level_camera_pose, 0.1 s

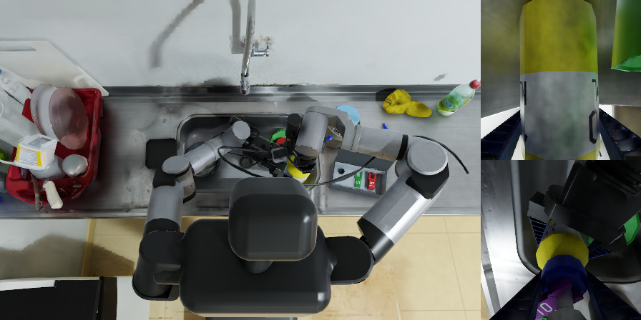R 207 1019 352, 0 100 1, -12 -1 99, 56. L 216 1104 350, 84 45 -29, 33 0 94, 88. Camera 1218, 0 94 33, 100 0 0
R552755338500600501488499599056 L554776338584545471533500594088

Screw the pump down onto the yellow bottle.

R552755338501600501515499599015 L554776338584545471533500594048
